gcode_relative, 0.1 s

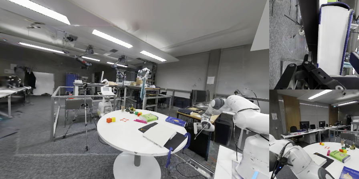R 568 -522 20, 97 17 -16, 15 5 99, 73. Camera 149 871 547, 74 -67 -7, -67 -74 8

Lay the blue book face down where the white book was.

G91 G1 X-1.7 Y-0.8 Z4.6 A-0.1 B0.1 C0.0 S31.6
